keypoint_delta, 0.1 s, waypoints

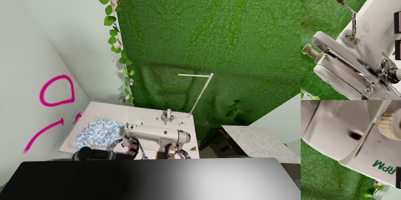R 212 845 225, -11 80 59, -82 -41 40, 61, tips -27 91 162, -7 164 189, -20 182 160, -27 193 126. L -194 828 286, -19 76 62, -98 -9 -20, 59, tips -24 -97 159, -9 -169 178, -27 -181 147, -30 -195 116. Base. Camera 972, 0 76 65, 100 0 0

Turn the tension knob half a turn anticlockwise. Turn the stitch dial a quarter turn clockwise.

R500499499496498503504501499t499500501i499501501m498498499r500500500 L501499500505501502496500500t498501501i500500500 B500500500
